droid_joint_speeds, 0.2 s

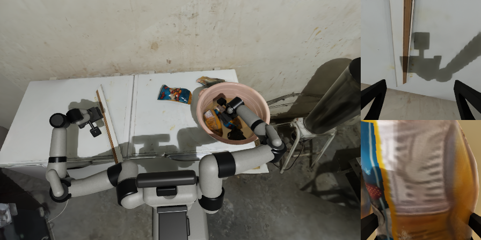R joints -56 70 -56 -102 53 62 -20, 432 -352 53, 19 2 -98, 52 -85 8, 72. L joints 18 85 55 -113 -8 -61 -90, 413 424 184, 36 19 -91, -47 88 0, 79. Camera -120 -45 1073, 48 -1 -88, -7 -100 -2

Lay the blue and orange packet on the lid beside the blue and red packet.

[-0.16, 0.04, 0.01, -0.07, 0.05, 0.13, -0.06, 0.64, 0.00, 0.00, 0.00, 0.00, 0.00, 0.00, 0.00, 0.11]
